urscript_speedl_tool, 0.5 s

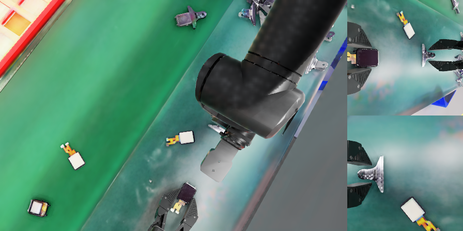R 140 679 115, 9 99 13, -84 0 54, 33. L 25 687 -80, 40 68 62, 84 0 -54, 37. Camera 707, 0 98 19, 100 0 0

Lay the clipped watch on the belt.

speedl(in_tool([-0.004, 0.001, -0.031, -0.01, 0.11, -0.01]), a=5) # right
rq_move(176) # right
speedl(in_tool([0.035, -0.001, 0.002, -0.01, -0.04, -0.01]), a=5) # left
rq_move(192) # left
